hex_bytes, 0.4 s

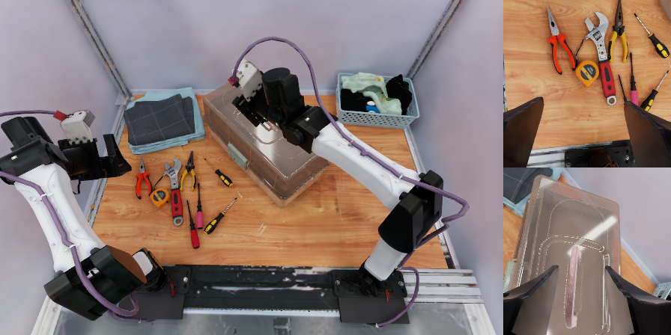R -2 552 531, -50 36 79, 67 -42 62, 51. L -372 609 358, 16 74 65, 98 -20 -1, 88. Camera 854, -1 86 50, 100 2 0

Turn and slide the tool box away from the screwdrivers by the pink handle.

78A7C487479987281A93A800800800800800800000
